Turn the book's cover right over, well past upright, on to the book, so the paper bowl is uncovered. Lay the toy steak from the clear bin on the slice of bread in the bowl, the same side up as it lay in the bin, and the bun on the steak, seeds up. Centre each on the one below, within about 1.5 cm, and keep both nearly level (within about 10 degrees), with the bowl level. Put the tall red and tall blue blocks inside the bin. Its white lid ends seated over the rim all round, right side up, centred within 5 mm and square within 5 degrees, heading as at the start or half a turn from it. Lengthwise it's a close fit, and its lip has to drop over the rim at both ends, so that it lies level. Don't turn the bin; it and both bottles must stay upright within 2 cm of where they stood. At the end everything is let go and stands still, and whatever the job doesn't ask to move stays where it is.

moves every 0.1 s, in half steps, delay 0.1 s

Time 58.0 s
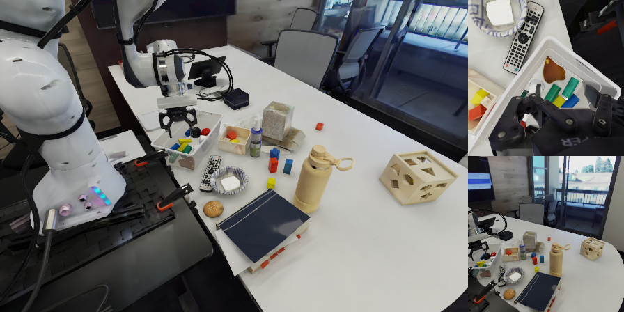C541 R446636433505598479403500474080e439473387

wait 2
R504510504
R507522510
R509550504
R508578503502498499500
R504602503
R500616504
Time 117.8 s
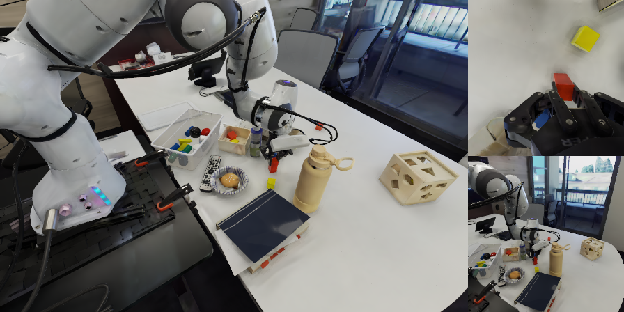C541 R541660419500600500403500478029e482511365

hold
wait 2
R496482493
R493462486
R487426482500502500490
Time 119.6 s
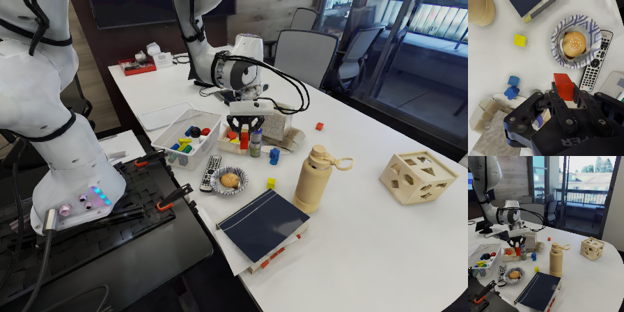C541 R508626418499600496400499498029e457475362

R419470547507516496490
R419474549507516496490
R419480554507516496490
R419484556508516498490
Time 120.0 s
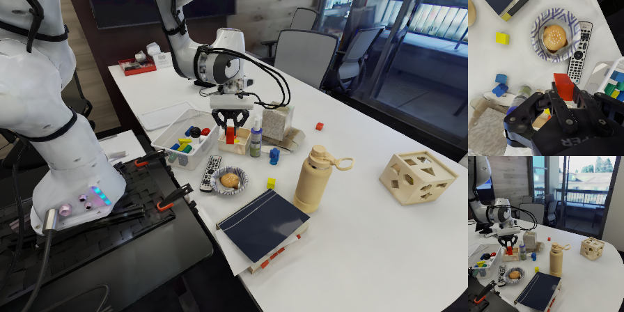C541 R494624422499600496400500505029e451470365

R419486558508516498490
R445488547508512498490
R448488553508512498490
R446488558508512498490
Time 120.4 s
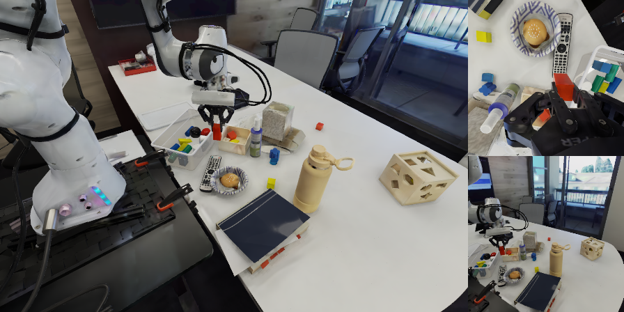C541 R483623427499600496401500511029e446468368

R436490568508514498490
R429490578508514498490
R427490583508516498490
R431490586508516498490
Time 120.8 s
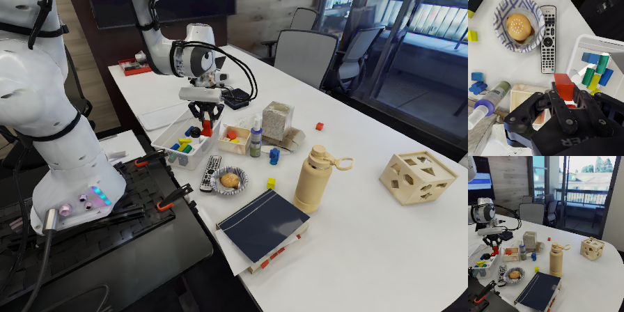C541 R472623434500600496402500518029e442467372

R436490588506516499490
R441492592506516499490
R447494596507514501490
R453508599507514501490
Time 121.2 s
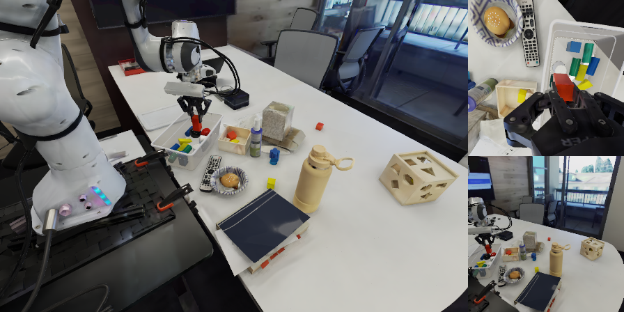C541 R460622444501600497403501526029e439467377

R456524600505514502490
R472528583504512503490
R482554572502508504490
R493574562502504504490
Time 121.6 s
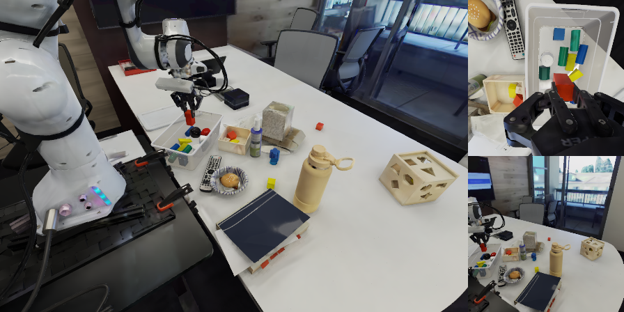C541 R452623453501600498405502532029e437469382

R503596550
R504610545
R505592542506500504490
R506596539506500504490
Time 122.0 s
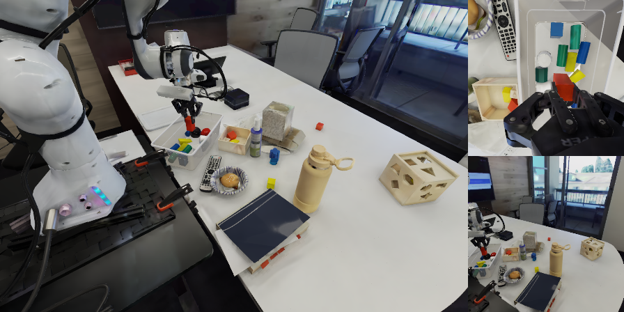C541 R451633455501600496406502533029e440476390

R506592539507500501490
R506582539507500501490
R504578538505500502490
R503572537505498502490
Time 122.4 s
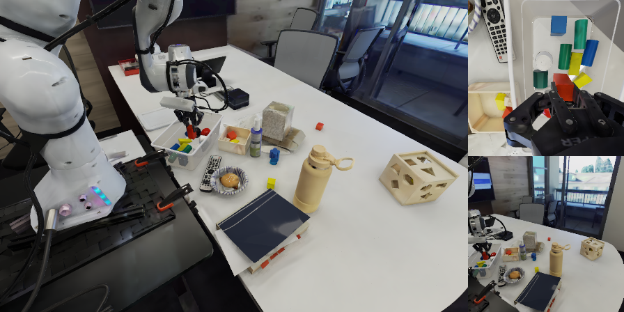C541 R451644456500600497406502534029e443483397

R506566535507498501490
R505560533507498501490
R504552531507498501490
R504540531
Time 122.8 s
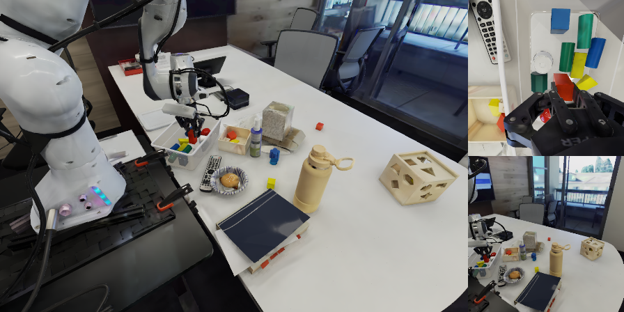C541 R451651456500600497406501534029e444488401

R504536530
R502534526
R500534522
R498536519
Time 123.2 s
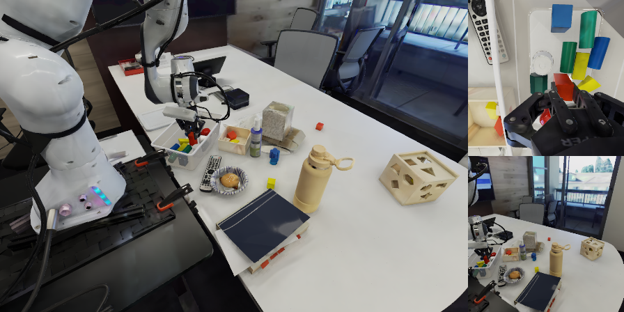C541 R451654456500600497406501534029e445491403

R498534519
R499530521
R501526524
R504522525
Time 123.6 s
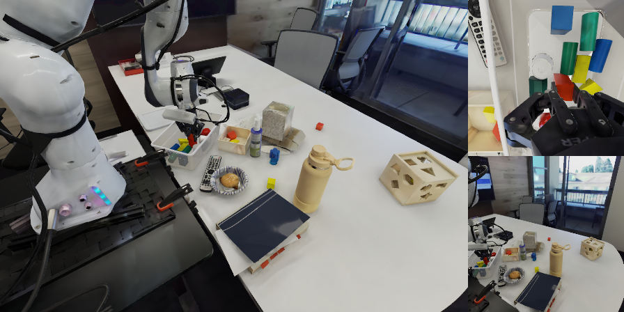C541 R451656455500600497406501534029e444492404

R504520525
R504518525504500500514
R502518526504500500510
R502518521504498500510
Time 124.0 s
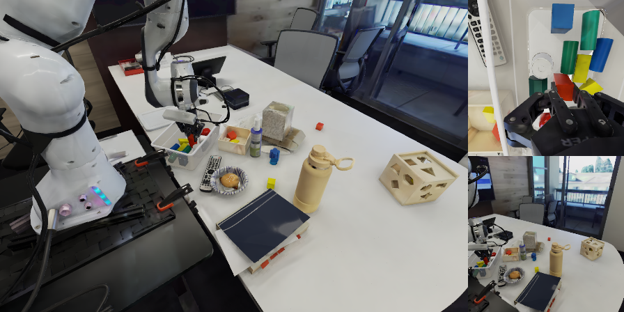C541 R451657456500600498406501534032e444493405

R501514515503498501505
R502510508
R502504504
hold
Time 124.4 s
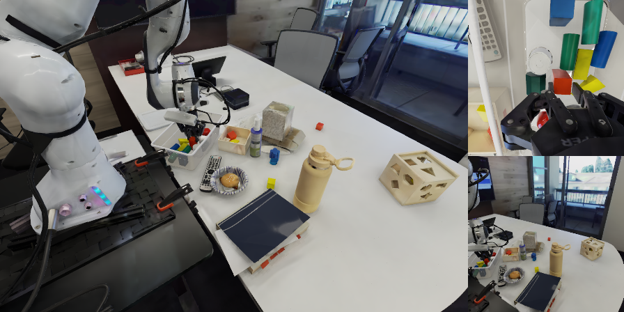C541 R451659458500600499406501533040e445495406

R499496498
R498494496
R498494496
R498494496
R498494496
R498494496
R498494496
R498494496
R498494496
R498494496
R500496496
R500496496
R500498496
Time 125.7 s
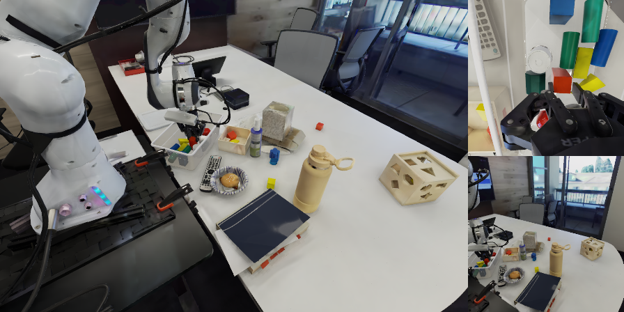C541 R451659459500600499406500533040e445496407

R500498496
hold
hold
hold
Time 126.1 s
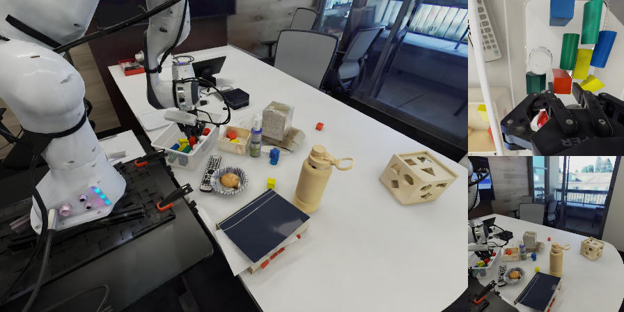C541 R451658458500600499406500533040e445495406

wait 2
R497488495
R496472487
R496434487
R496398488
R497374499499504498500
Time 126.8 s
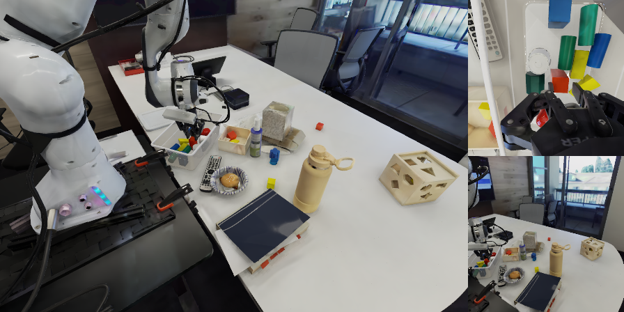C541 R450656458500600500406500533040e445493405

R495360507497508499500
R482382527497514499500
R468410543496518500500
R462440550496520500500
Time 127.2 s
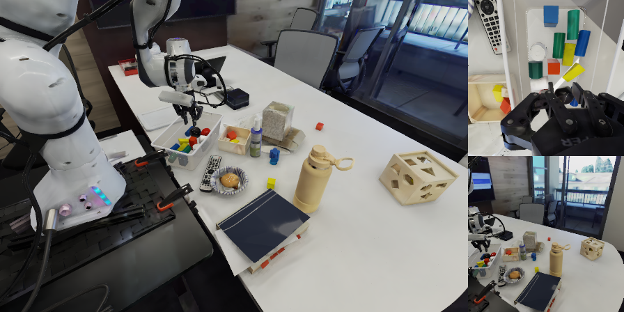C541 R450636462500600501407500536040e442480394

R455466563496524502500
R453480577496530502500
R452486591498532501500
R461494575497526499500
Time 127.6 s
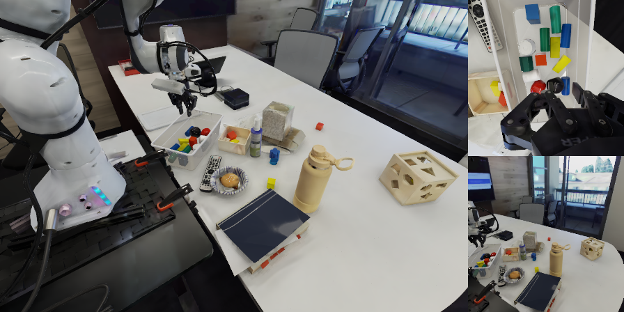C541 R445630467500600501409500542040e438476393

R459502579496526502500
R455510585496530502500
R452514596496534502500
R461518578496526502500
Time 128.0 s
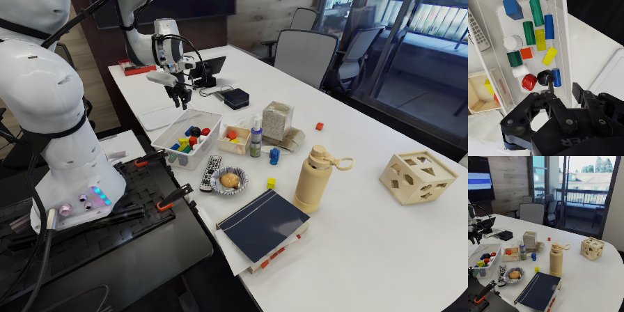C541 R438626478501600501415500553040e434477397

R460524580496526502500
R460528585496530502500
R456530596496534502500
R463528579496526502500
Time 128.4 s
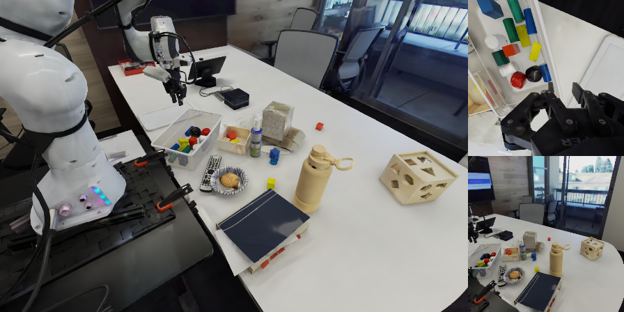C541 R432626488500600501422500562040e432481402

R460538580498526501500
R459546583498530501500
R457552589496532502500
R462548572496526500500
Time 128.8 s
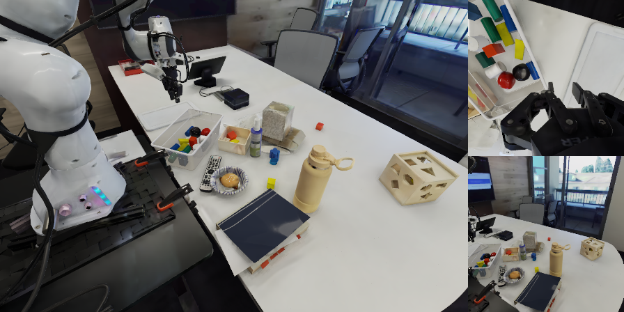C541 R427628497500600501429499570040e429486407

R465550569496524500500
R470550562496524500500
R473550558496522500500
R475548553497520499500
